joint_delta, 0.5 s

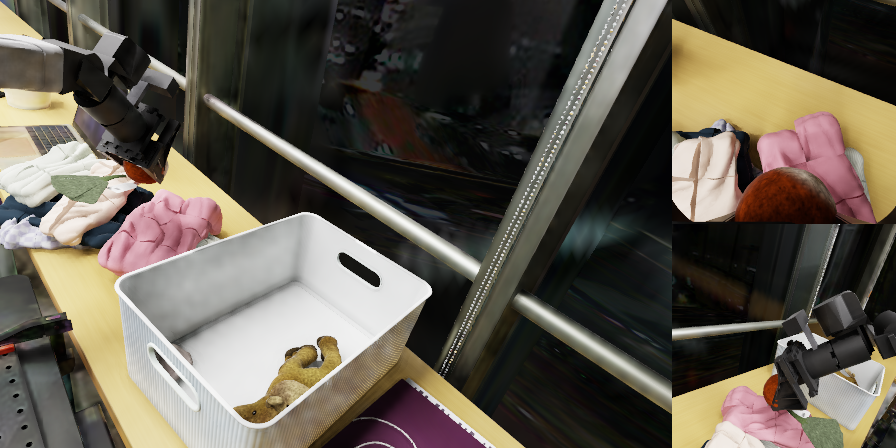R joints 33 141 132 -36 -2 0, 513 346 176, 58 42 -70, 57 -82 -2, 60. Camera 310 -412 551, 59 64 -48, 79 -57 21

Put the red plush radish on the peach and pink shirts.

R523582548537516498460
